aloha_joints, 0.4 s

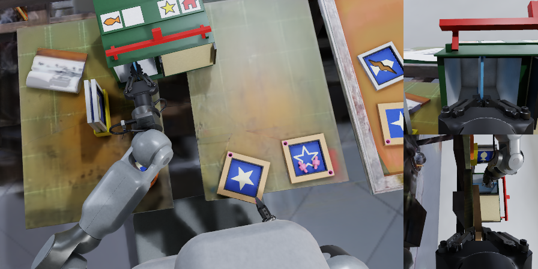R joints 46 -74 -152 111 -90 3 51, 182 -160 8, 94 33 0, 0 -1 100, 14. L joints 41 -65 16 -103 -41 19 -55, 616 103 67, 97 8 -23, 8 -100 0, 4. Camera 112 5 1153, 24 -4 -97, -18 -98 0
[0.712, -1.140, 0.285, -1.798, -0.709, 0.331, -0.966, 0.04, 0.800, -1.287, -2.649, 1.945, -1.567, 0.057, 0.896, 0.16]

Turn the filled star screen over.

[0.695, -1.145, 0.282, -1.776, -0.712, 0.329, -0.953, 0.00, 0.800, -1.287, -2.649, 1.945, -1.567, 0.057, 0.896, 0.00]
